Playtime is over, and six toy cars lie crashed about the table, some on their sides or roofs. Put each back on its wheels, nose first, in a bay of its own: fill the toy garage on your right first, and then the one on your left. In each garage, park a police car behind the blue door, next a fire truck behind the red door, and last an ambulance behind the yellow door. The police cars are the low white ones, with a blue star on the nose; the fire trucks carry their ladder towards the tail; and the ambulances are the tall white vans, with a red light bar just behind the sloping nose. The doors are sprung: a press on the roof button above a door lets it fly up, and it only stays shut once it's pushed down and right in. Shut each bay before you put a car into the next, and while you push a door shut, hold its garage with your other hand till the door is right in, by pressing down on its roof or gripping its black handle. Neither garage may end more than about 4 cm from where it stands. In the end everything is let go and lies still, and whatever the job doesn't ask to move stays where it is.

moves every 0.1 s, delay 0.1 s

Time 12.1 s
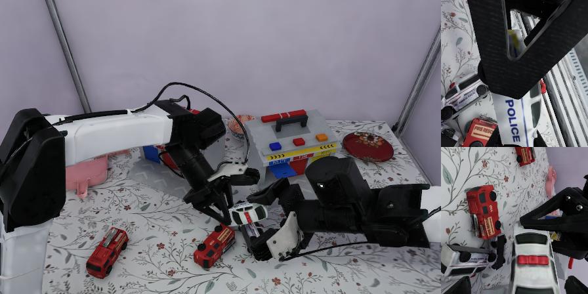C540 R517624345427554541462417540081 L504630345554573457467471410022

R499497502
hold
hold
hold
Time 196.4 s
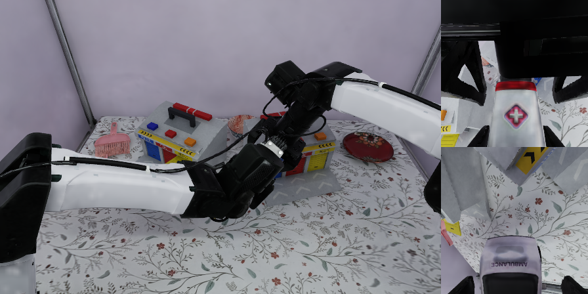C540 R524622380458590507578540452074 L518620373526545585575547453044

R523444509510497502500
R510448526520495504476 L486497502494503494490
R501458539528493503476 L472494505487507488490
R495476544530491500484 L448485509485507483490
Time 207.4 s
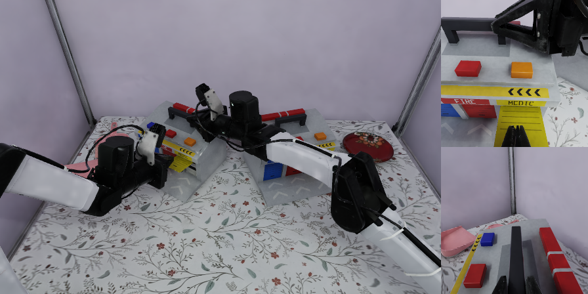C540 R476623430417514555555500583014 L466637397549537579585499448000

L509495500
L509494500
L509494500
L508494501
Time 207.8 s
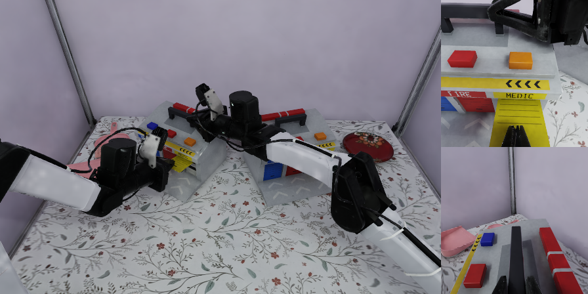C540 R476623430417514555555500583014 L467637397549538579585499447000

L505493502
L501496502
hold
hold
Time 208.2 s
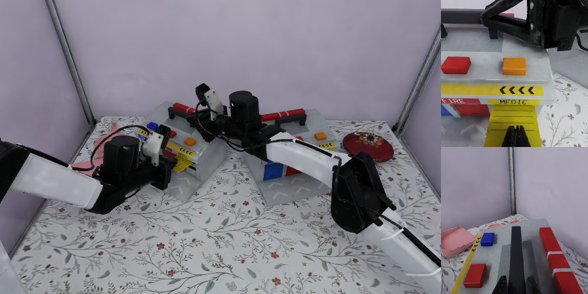C540 R476623430417514555555500583014 L469636397550538578584499446000

hold
L499498500
L500498500
L500498500
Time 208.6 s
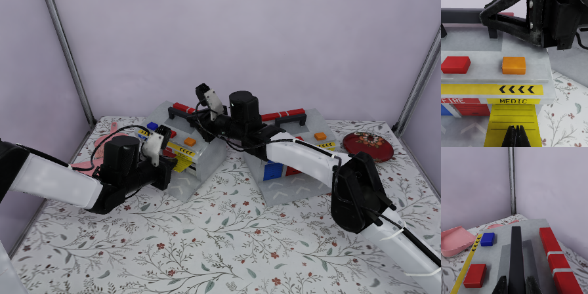C540 R476623430417514555555500583014 L469636397550538578584500446000

L499498500
hold
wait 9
R501538495491499493490 L499505503503500498500
R502575490482498486490 L499509505506499496500
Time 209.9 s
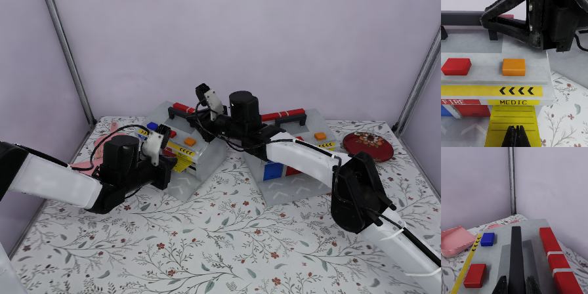C540 R476623430417514555555500583014 L469635397550537578584500446000

R503600483476497481490 L499522506506499496500
R505625477470496476490 L498540504503499497500
R505640471467495474490 L502542507503499497500
R505655465464494471490 L508531512506499495500
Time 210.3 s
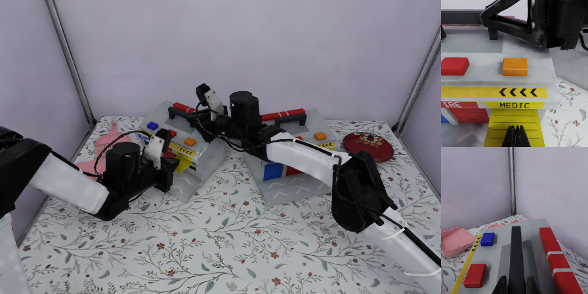C540 R476623430417514555555500583014 L470642399551531580584500446000

R501653460464492472490 L511533514506500495500
R497650455464490472490 L513540515504500496500
R492651450464489472490 L514538519503500497500
R488649446464488472490 L514534520
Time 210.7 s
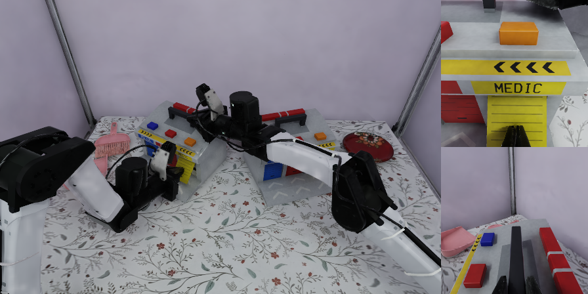C540 R476623430417514555555500583014 L472653404552527581584500446000

R489650446464488472490 L513521518
R489650447464488472490 L512511517
R489650447464488472490 L509509511
R489650447464488472490 L505509506
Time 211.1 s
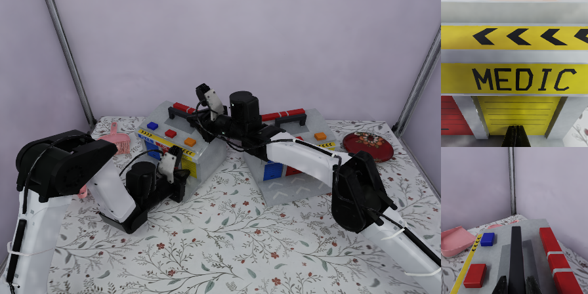C540 R476623430417514555555500583014 L475657409552524582584501446000

R489650446464488472490 L504508503
R489650446464488472490 L504508503
R489650446464488472490 L504508503
R489650446464488472490 L504508503
R489650446464488472490 L504508503
R489650446464488472490 L504508503
R493621463472492478490 L494503488
R497592479480495485490 L484498473500501500500
R500556489488498491490 L473499455494501502540
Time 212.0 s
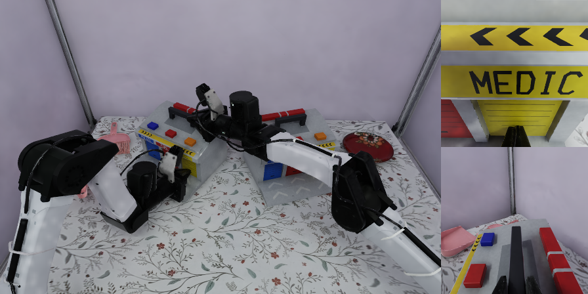C540 R476623430417514555555500583014 L474658407552525582584501446000

R501519499495500497490 L466495444490501504540
R504503504498501499537 L468470448493501503540
R507483509502502502537 L469454454495500501540
R507480509504502503531 L478442466501500499540
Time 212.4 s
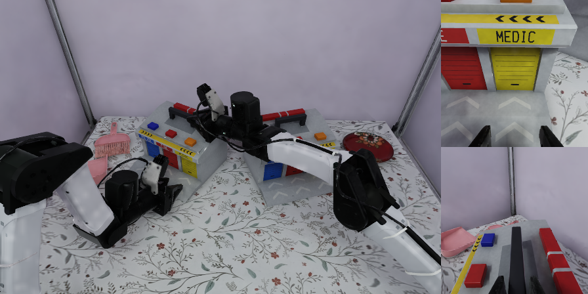C540 R476622430417513555555500583048 L464648391551530581585500447059

R504476507506501504500 L485440476504501497537
R509476499504500503500 L492473485500501499517
R513476490502498502500 L494507489494501502509
R525464481502497501500 L496531492489501504500
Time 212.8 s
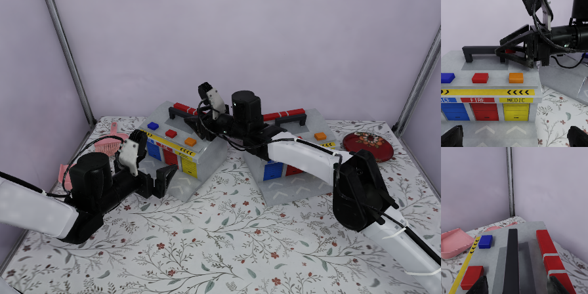C540 R477622430417511555555500583049 L462624387552515584585502447095

R534448475 L496535493489501504500
R546438469502498502540 L497530494491501503500
R552425464505499504540 L497526495492501503500
R547420463507499506531 L497522496493501502500
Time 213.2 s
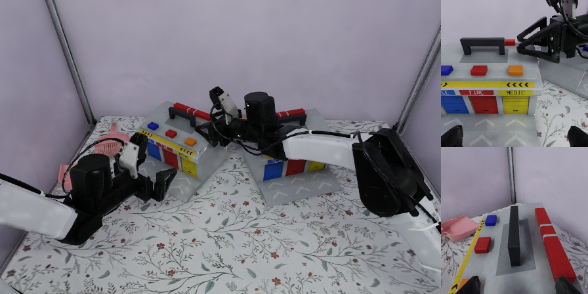C540 R491623422419524553555504583088 L461630386552522583584501446095

R539419465509500507508 L498511497496500501500
R521433477509499507505 L500503499
R510454486508499505500
R502468494506499504500
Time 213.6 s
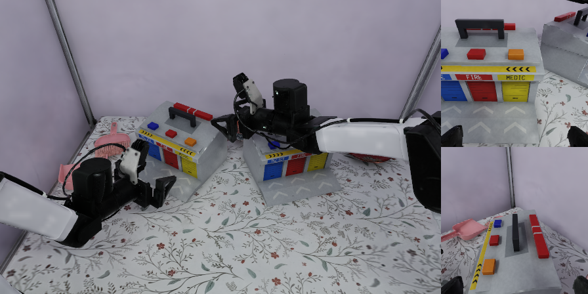C540 R501608415419519555556503582095 L460633385552525582584500446095

R501476495505499503500
R501476495505499503500
R501476495505499503500
R501476496505499503500
R501476496505499503500
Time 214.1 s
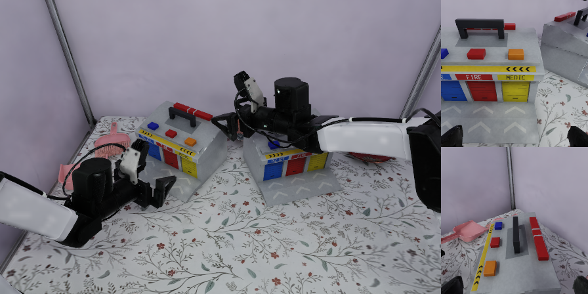C540 R501607415419518555556503582095 L460633385552525582584500446095

R500479496504499503500
R500486498503499502500
R500496499
R499504500
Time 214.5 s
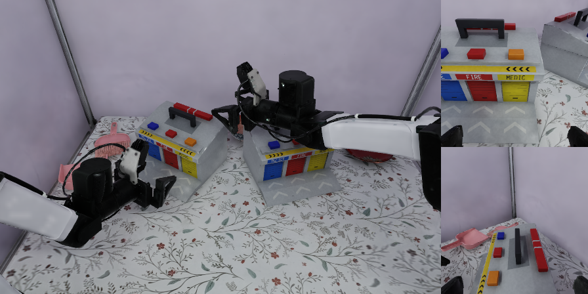C540 R501600414417513555556501583095 L460633385552525582584500446095

R499506501
R500506501
R500506501
R499506501
R499506501
R499506501
R500505501
R500505501
R499505501
R499505501
R500505501
R500505501
R500505501
R500505501
R500504501
R500504501
R500504501
R500503501
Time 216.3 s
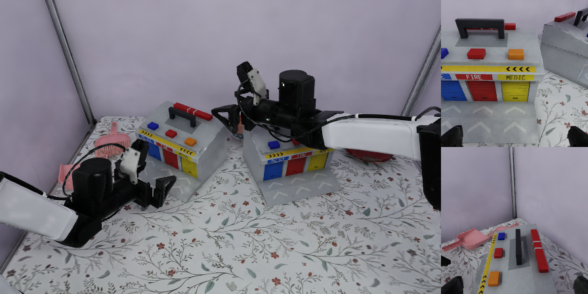C540 R501601414417513555555501583095 L460633385552525582584500446095

R500503501
R499503501
R500502501
hold
hold
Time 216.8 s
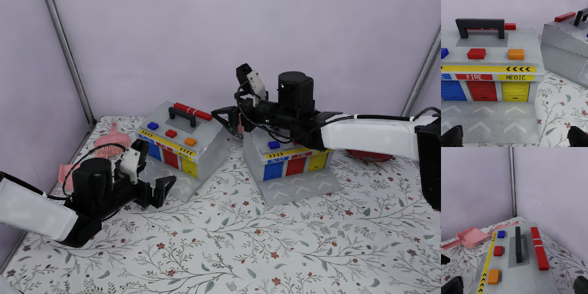C540 R501602414418514555555501583095 L460633385552525582584500446095

done
